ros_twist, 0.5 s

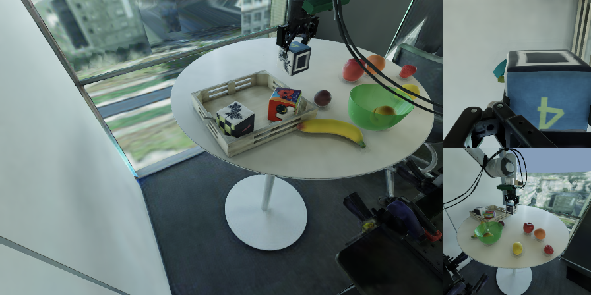R 713 10 123, -2 -2 -100, -1 100 -2, 73. Camera 162 535 449, 63 -26 -73, -45 -89 -7

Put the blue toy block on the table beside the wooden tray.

twist: {linear: {x: 0.002, y: -0.008, z: -0.066}, angular: {x: 0.00, y: 0.01, z: -0.01}}
gripper: {position: 0.033}
